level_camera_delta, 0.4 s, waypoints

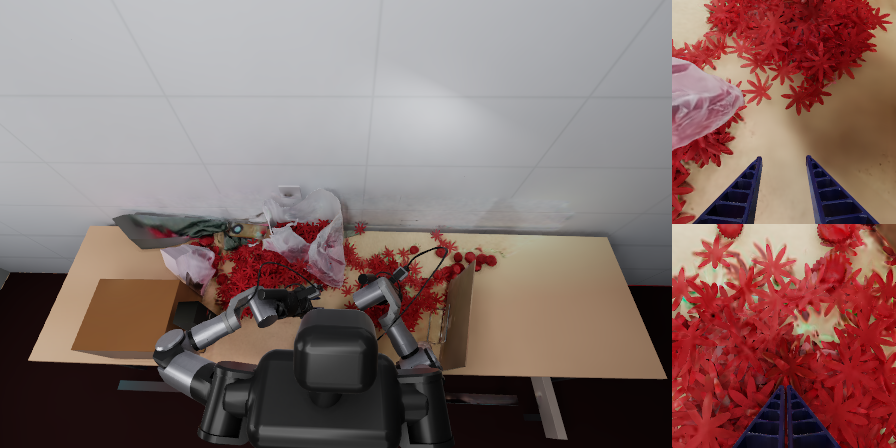R 208 1285 433, 41 83 38, 68 0 -73, 5. L -84 1232 366, 65 72 25, 35 0 -94, 39. Camera 1359, -2 87 50, 100 2 0

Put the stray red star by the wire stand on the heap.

R494509507499500501512 L500500500500500500501
